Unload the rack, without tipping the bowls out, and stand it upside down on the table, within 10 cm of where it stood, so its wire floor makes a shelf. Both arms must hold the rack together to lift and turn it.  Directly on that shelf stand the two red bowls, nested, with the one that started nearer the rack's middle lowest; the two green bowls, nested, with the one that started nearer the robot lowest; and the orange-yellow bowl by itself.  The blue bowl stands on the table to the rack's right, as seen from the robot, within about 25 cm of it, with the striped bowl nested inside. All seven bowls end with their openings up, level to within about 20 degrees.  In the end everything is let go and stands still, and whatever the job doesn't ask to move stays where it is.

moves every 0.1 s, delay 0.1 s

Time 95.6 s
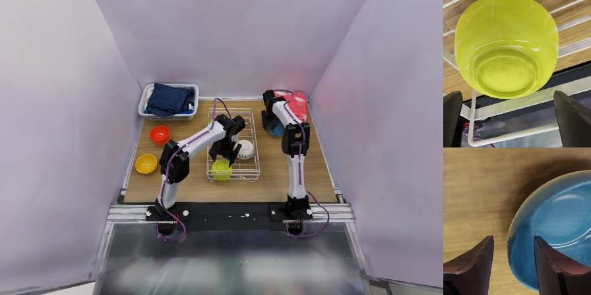C560 R573732416515596523599485498034 L501707346504600494591494459078

R498465499 L499513501
R497462500503500501500 L498511501
R497464499 L498510500
R497469498 L498509500
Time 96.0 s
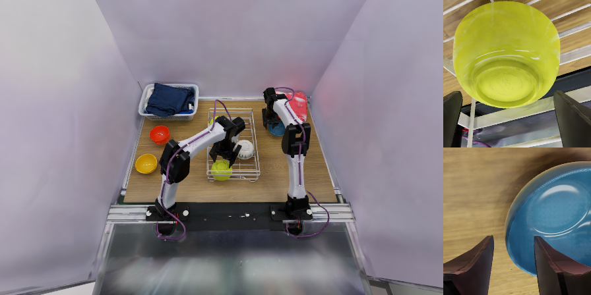C560 R573727416515596523599485498034 L502709347505600495591494459078

R496473497 L498508499
R496473498 L497508500
R495471500503500501500 L497509499
R496471501504501501500 L497508499
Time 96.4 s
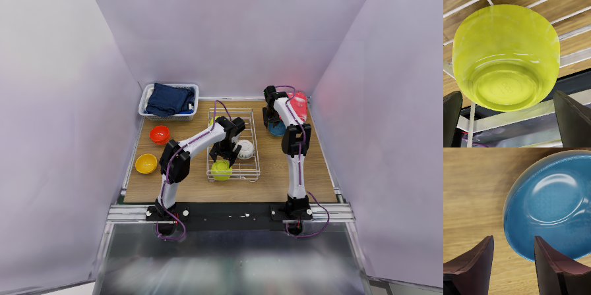C560 R573724415515596522599485498034 L502710347505600495591493459078

R496474500503501501500 L497508499
R497479498 L497508499
R497482498 L497508499
R497487499 L497507499
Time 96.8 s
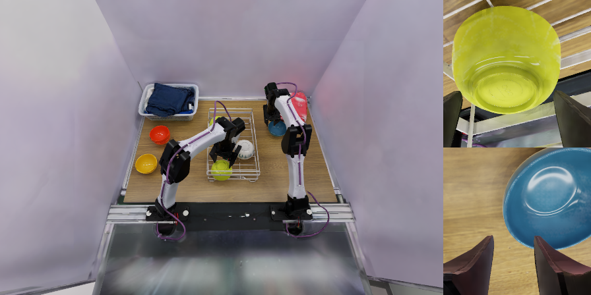C560 R572718415515596523599485498034 L502710347505600495591493459078

R497491499 L497506499
R497491500 L497506499
R497491501 L497506499
R497491501 L497505499
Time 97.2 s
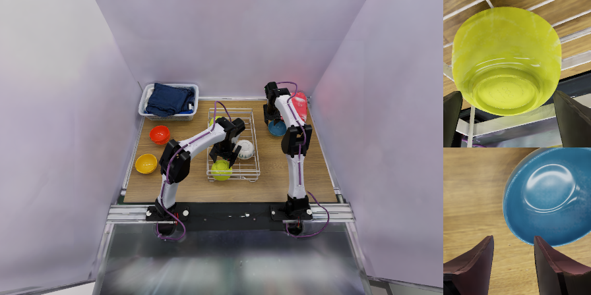C560 R572718415515596523599485498034 L502711347504600494591494459078

R497492502 L498503500
R498493502
R499494501
R500495501
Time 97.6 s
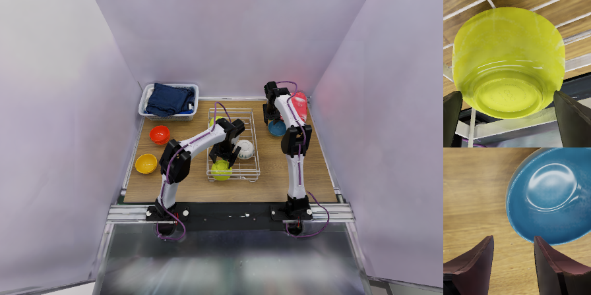C560 R571717415515596524599486497034 L501712346504600494591494459078

R501497500
R501497500
R501497500
R501497499
R501497499
R501497499
R501497499
R500497499
R500497499
R500497499
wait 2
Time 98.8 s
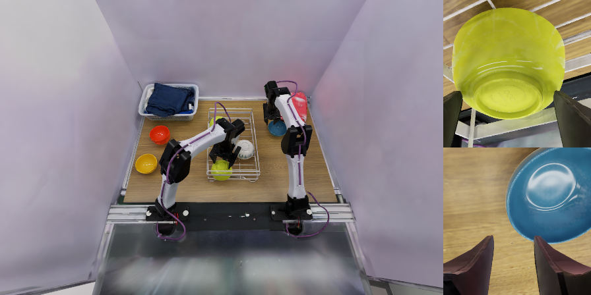C560 R571715415514596524599486497034 L501712346504600494591494459078

R500502500
R500504499
R500504499
R500504500500500500522 L500500500499500500460
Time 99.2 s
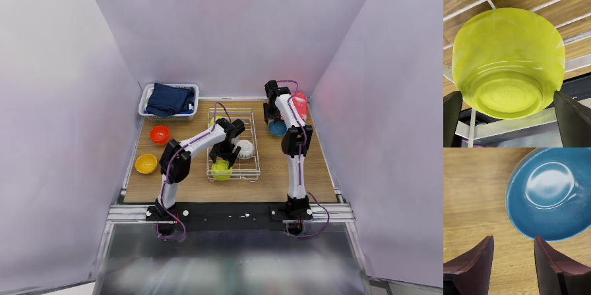C560 R571715415514596525599486497034 L501712346504600494591494459078

R500504500500500500522 L500500500499500500460
R500503500500500500516 L500500500500500500460
R500500502 L501500500500501499460
R500499504 L501500500500501499460
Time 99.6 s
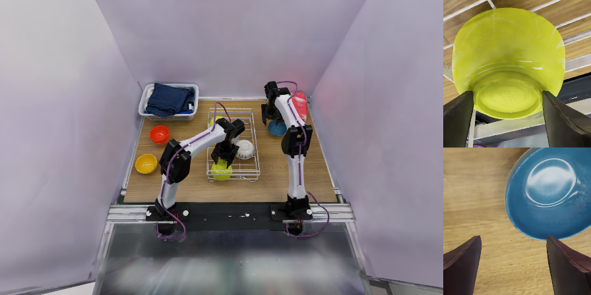C560 R572716414515596523599486497056 L501712346504600494591494459058

R500499503 L501500500500500499460
R500499502 L500499500
L500498500
L500496503
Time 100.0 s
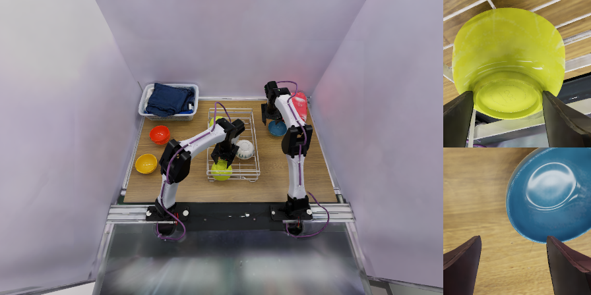C560 R571716415514596524599486497056 L501712346504600494591494459058

L500493505
L501490511
L502487517
R500494497 L501481519
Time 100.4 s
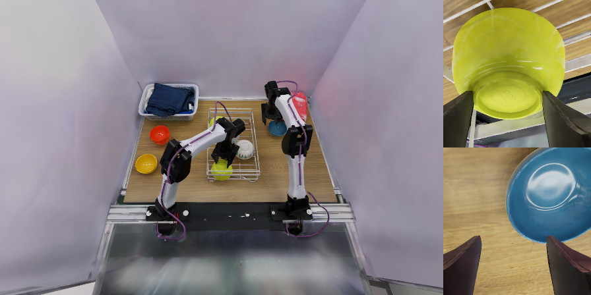C560 R571716415514596525599486497056 L502712348504600495591494458058

R500488496 L497476519501499499490
R499475491 L494465513503500497490
R499461486501500502500 L493457508505500495490
R495451482503502507500 L491450502507499492490
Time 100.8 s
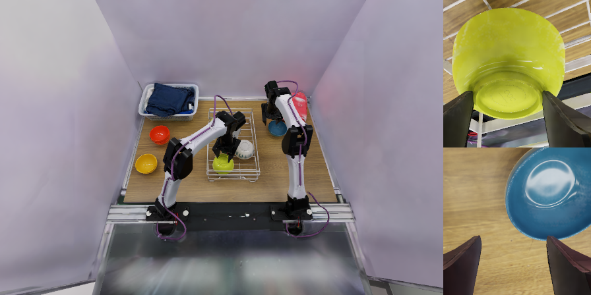C560 R572713414514596524599486497056 L503705353506600497590493458058

R492447478504503511500 L490441499509497489490
R487454477504505517500 L490439501508493485490
R482467477503505522500 L491438504507490482490
R480483476501506525500 L493450507502486480490
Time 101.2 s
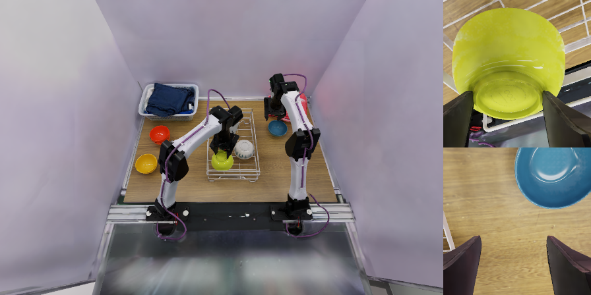C560 R568698409505595530600496496056 L501696353513599502590489459058

R480491482501507527500 L495462509496483480490
R479491488503507529500 L497471508494481478490
R477487492505506530500 L499473507494481477490
R475483493506505531500 L501473505497482474490
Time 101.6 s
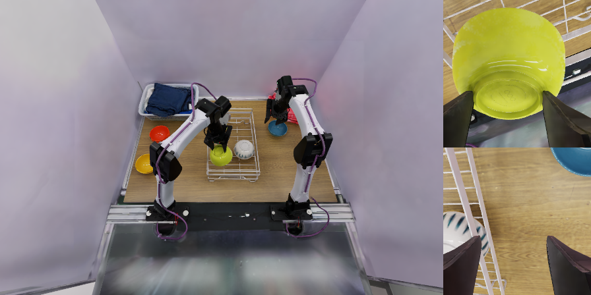C560 R564694399485594530598519490056 L497689356526597501593475474058

R474481493507504532500 L503471504500483471490
R473480493506503533500 L505471506503484469490
R473480493505502533500 L506470508505484468490
R473479493505500533500 L508470512507485467490
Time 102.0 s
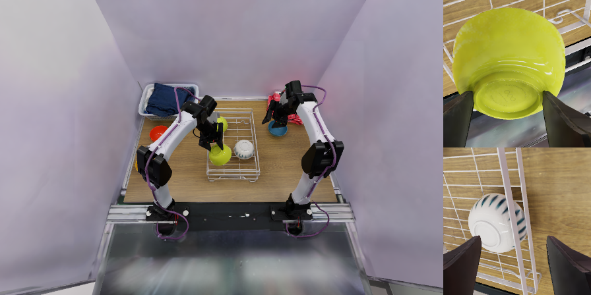C560 R558689393462585536588545487056 L493687356543590502590457491058

R473479493504499533500 L509471513507486466490
R473478491504497533500 L510470515508488465490
R473475490503496533500 L510469516508489465490
R473474489503494533500 L510467516509491464490
